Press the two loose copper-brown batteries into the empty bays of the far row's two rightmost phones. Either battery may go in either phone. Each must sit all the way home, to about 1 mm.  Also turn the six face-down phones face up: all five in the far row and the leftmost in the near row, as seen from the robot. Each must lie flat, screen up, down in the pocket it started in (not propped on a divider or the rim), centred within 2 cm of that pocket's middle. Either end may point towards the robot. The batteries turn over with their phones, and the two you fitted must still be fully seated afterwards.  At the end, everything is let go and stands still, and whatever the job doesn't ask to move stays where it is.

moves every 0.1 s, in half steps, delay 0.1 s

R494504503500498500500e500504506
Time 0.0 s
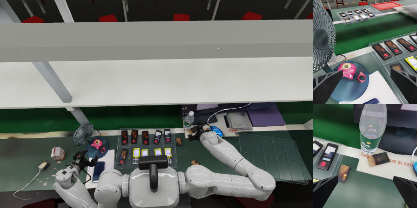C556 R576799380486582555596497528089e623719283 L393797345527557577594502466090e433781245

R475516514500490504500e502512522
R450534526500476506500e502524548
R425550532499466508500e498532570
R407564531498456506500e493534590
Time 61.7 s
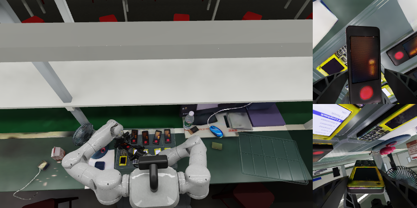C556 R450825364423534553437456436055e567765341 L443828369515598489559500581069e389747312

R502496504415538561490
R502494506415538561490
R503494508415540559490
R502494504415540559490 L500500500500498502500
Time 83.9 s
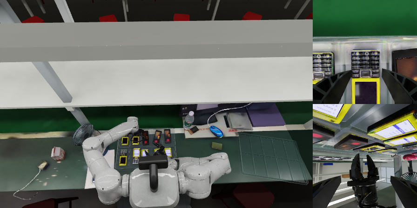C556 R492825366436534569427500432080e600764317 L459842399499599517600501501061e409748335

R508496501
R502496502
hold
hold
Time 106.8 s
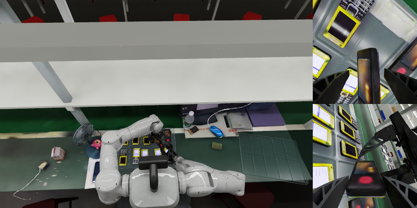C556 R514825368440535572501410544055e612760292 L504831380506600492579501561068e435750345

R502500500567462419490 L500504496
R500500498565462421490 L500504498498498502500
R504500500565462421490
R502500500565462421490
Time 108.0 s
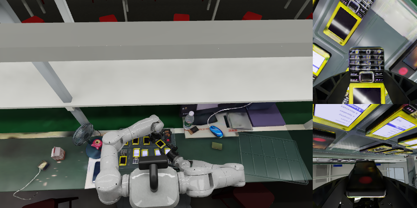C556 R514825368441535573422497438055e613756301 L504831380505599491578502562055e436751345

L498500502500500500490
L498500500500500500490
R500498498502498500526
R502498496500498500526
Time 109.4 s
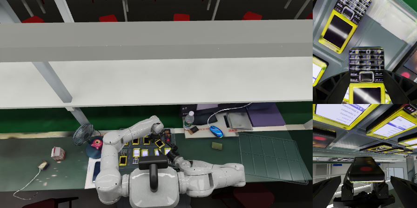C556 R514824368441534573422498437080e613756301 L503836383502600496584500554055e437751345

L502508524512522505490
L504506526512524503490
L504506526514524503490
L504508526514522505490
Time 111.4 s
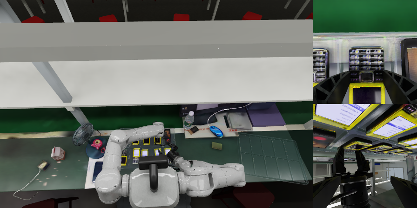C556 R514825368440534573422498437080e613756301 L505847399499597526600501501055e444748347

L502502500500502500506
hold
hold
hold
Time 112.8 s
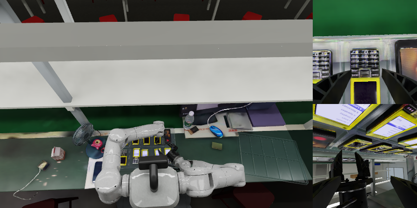C556 R514825368440534573422498437080e613755300 L505842399499597526600501500061e443746348

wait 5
R543504510500508500500e511484487
R624504526502522498500e529456464
R650502528502524494500e533444461
R589500515502512494500e518464479
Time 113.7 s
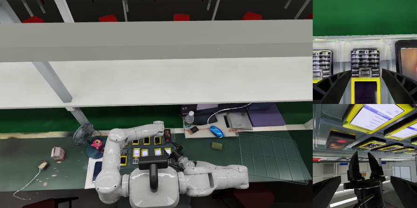C556 R532825372449534579416499446080e616751297 L505842399499597526600501500061e443746348

R524498506
hold
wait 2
L512500505502498500500e514502501
L543500514506498500500e546506500
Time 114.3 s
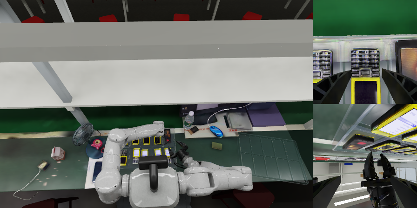C556 R535825372450534580415500447080e617748295 L506842400498596527600501501061e446746348

L581500521508498501500e583510497
L605500517510500499500e601512490
L601496510510500497500e596510484
L572496502506500498500e565506485
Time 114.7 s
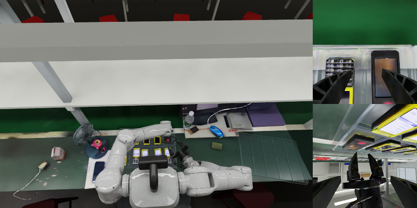C556 R535825372450534580415500447080e617748295 L522841404499594533600500503061e458747347

L532500499e531504492
L510502499
hold
hold
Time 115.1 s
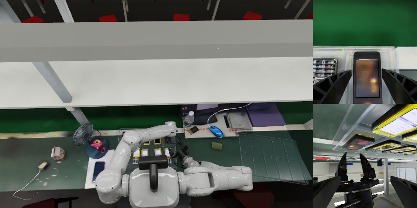C556 R535825372450534580415500447080e617748295 L526841404499594534600500504061e464748345

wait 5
L504512500
L508524503
L506520500
L502518498
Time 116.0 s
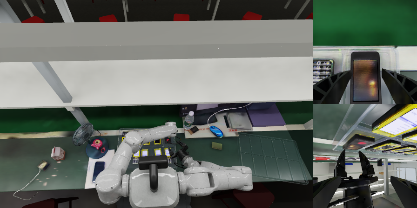C556 R535825372450534580415500447080e617748295 L528844404499594534600500503061e467749344

L500522500
L498522498
L500518498
L500508498500500500483
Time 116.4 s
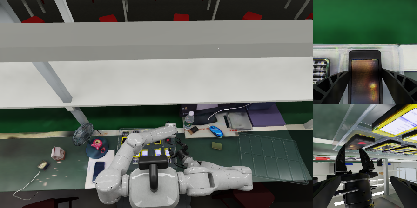C556 R535825372450534580415500447080e617748295 L527848405499594534600500503061e469751343

L500502498500500500483
L500500500500500500489
L498500502500500500490
L498500502500500500490
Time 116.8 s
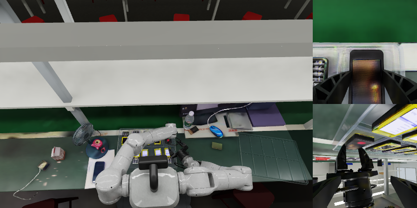C556 R535825372450534580415500447080e617748295 L528848404499594534600500503055e468751343

L500488498
L498478496
L498470494500496498490
L497470492498492498490
L497476488492488497490
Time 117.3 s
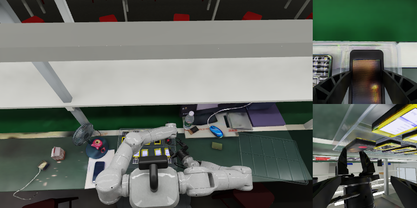C556 R535825372450534580415500447080e617748295 L527844402498594533600500505055e466750344

L497478488490484495490
L497480488488482495490
L497482486488482495490
L497484486490480497490e494506500
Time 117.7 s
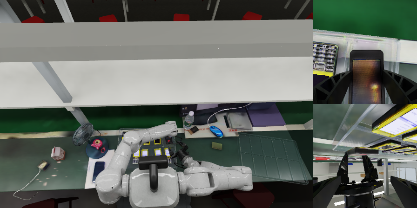C556 R535825372450534580415500447080e617748295 L527840398497597525599498517055e464749345

L495486484488480497490
L498490478486482495490
L496490480488482495490
L497494488494488498490
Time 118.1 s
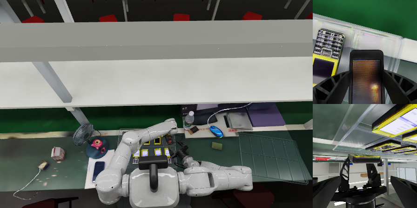C556 R535825372450534580415500447080e617748295 L526838395497599517595498530055e464750345

L499494486492490497490
L499494484490486497490
L499494488492488497490
L499492486492488497490e496488506
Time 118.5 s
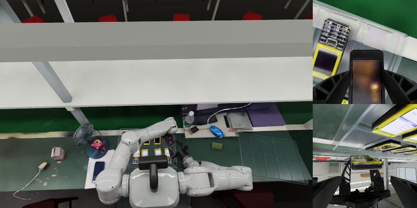C556 R535825372450534580415500447080e617748295 L526836392497599511593498537055e463749345

L497490482490482497490e491488507
L497482486490482497490
L499480482488482495490
L501476484490486495490
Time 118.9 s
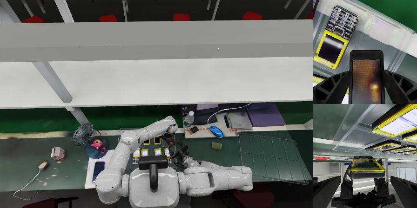C556 R535825372450534580415500447080e617748295 L526834388499600503587500549055e462748346

L503474486492490497490
L502482494498494498490
L502492500
hold
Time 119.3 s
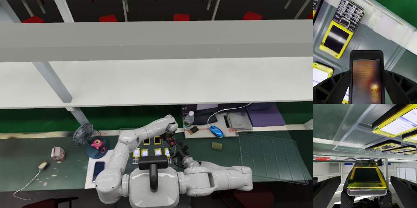C556 R535825372450534580415500447080e617748295 L526831386500600500585500553055e460748346

hold
hold
hold
R498502498500502500478
R498502498500504500478
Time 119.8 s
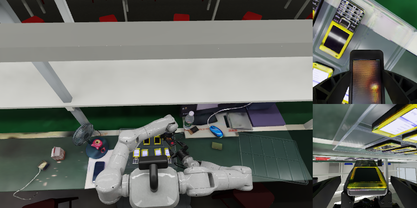C556 R535825373451534580415500448072e617748295 L526831386500600500585500553055e460748346

R496502496500504502473
R496502496500502502484
R498502498500500500490
R500502498500500500490
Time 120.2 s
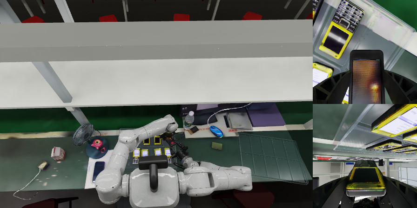C556 R535825372451533581414500449055e617749295 L526831386500600501585499553055e460748346

R500502498500500500490
R500502498498502502490 L498500498498500502516
R500502498496502506490 L498500498498500502516
R500500500479514534490 L502500500500500500511
R498496500465524561490 L504500498
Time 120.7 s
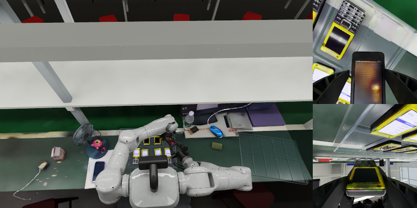C556 R535826372452534581412487453055e617749295 L526831386500600500585500553069e460748346

R496494502455532579490
R496492502451536586490
R496492504448538590490
R496492504448540594490 L500502498
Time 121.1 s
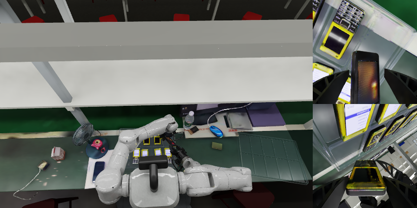C556 R536826372452535580430429489055e617749294 L526831386500600500585500553069e460748346

R496490504446540596490 L500502498500502500500
R498490504444542600490
R500488506446544600490
R500490506446542598490
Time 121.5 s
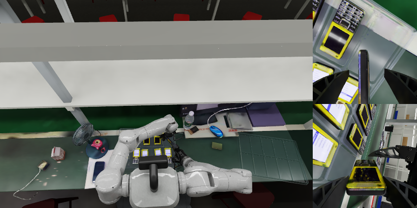C556 R535826371452535580493407537055e617750291 L526831386500600500585500552069e460748346

R498490506448540592490 L500502498
R500490506451538588490
R498490504451538588490 L500502500500502502500
R502494506449538588490
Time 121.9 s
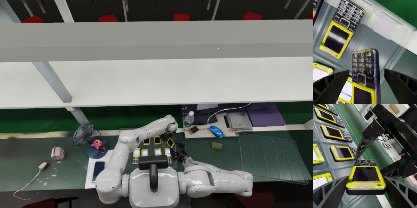C556 R535826371452535580561447559055e617750289 L526831385500600500586500552069e460748346

R500494504453534582490 L500502502500500500495
R502494506458532573490 L498500502500500500495
R502496504477518540490 L498500502500500500476
R500494504497506510490 L498500500500500500479
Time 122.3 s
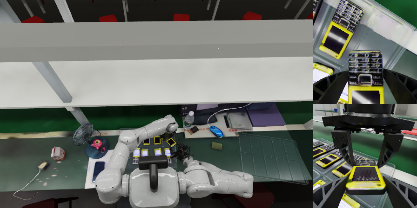C556 R535825372451534580586500552055e617750287 L526832386500600500586500552056e460748346

R500496502 L500500500500500500488
R500496502 L500500500500500500489
R500496502 L500500500500500500489
R500496502 L500500500500500500489
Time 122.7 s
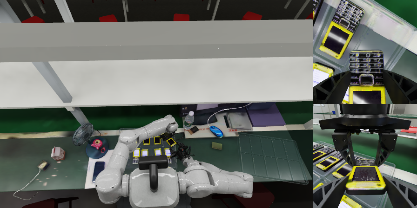C556 R535825372452534581586500551055e617750287 L526831386500600500586500551055e460748346

R500496502500500500526
R502496500500500500526
R502498500500500500519
hold
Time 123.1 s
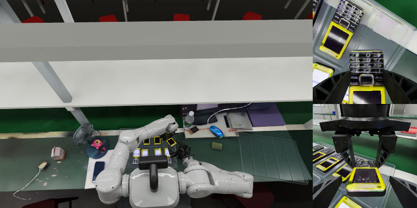C556 R535825372452534581586500551079e617750287 L526831386500600500586500551055e460748346

hold
hold
L498510506504504500490
L497520514506510502490
L497522518510516505490
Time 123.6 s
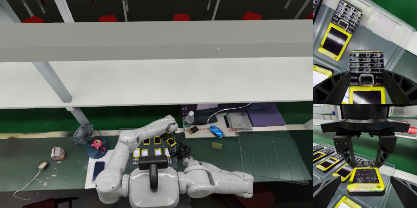C556 R535825372452534581586500551080e617750287 L525833387499600502587500549055e461748346

L503520518512520503490
L507516517512522503490
L505512516514520505490
L507510517514522505490
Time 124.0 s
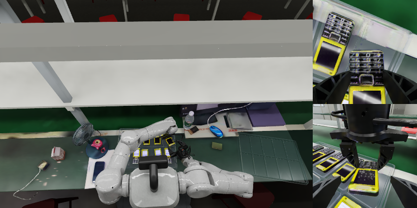C556 R535825372452534581586500551080e617750287 L525837391497599512593499536055e462748346

L509508517514524503490
L508506521514522503490
L506508519514522503490
L506508519514522505490
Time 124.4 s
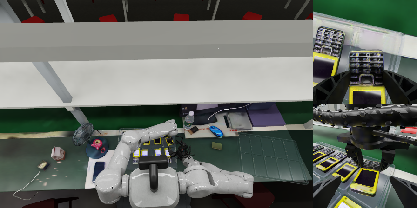C556 R535825372452534581586500551080e617750287 L527839395497598522598498521055e463748346

L507510517514522505490
L508510519514522503490
L507512517514522503490
L507516513510516503490
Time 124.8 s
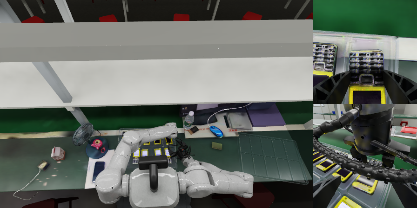C556 R535825372452534581586500551080e617750287 L527842399498595532600500506055e464749345

L507522511508512503490
L505522506504506502490
L504522500
L504516500
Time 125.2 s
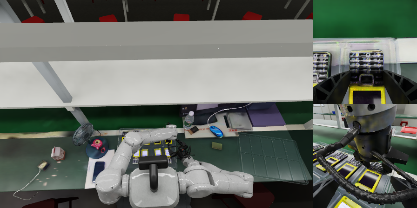C556 R535825372452534581586500551080e617750287 L528846401498594535600501502055e466750344

L504512498
L504506496500502500514
L502502496500502500506
hold
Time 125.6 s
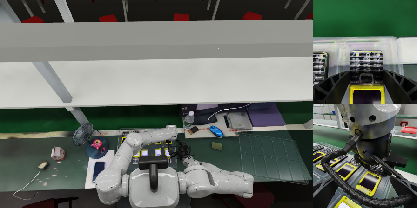C556 R535825372452534581586500551080e617750287 L528847401498594535600501501063e467751343

hold
hold
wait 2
L500488500
L500476500
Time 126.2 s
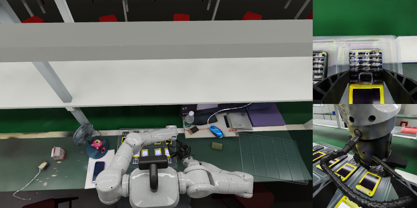C556 R535825372452534581586500551080e617750287 L528847401499594535600501500061e466750344

L502468504
L502468504
L500468502500498500529
L500468502500498500529
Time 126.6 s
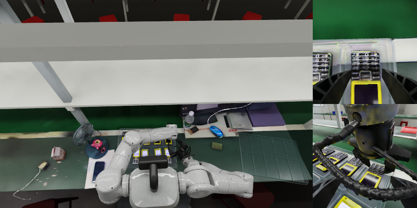C556 R535825372452534581586500551080e617750287 L528841401498594535600502501071e464748345

L502478504500500498518
L502478504
L500474502
L500468502
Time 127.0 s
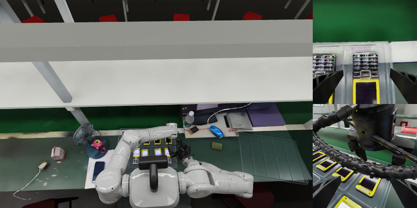C556 R535825372452534581586500551080e617750287 L528837401499594535600501501089e463746347

L500466502
L500478502
L502490502
hold
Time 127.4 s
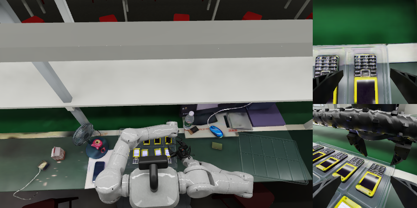C556 R535825372452534581586500551080e617750287 L528833401499594535600501501089e461744348

hold
hold
hold
hold
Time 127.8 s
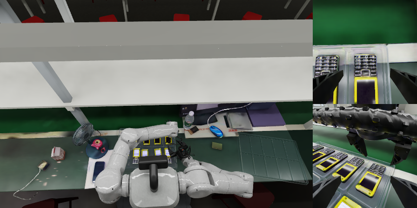C556 R535825372452534581586500551080e617750287 L528833401499594535600501501089e461744348

hold
hold
hold
hold
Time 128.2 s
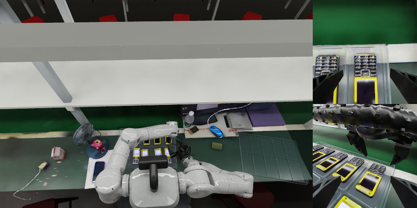C556 R535825372452534581586500551080e617750287 L528833401499594535600501501089e461744348

hold
hold
hold
hold
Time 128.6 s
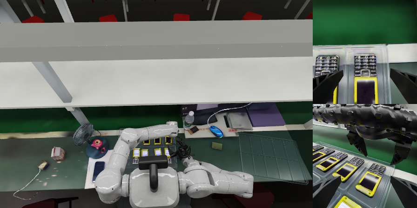C556 R535825372452534581586500551080e617750287 L528833401499594535600501501089e461744348

done
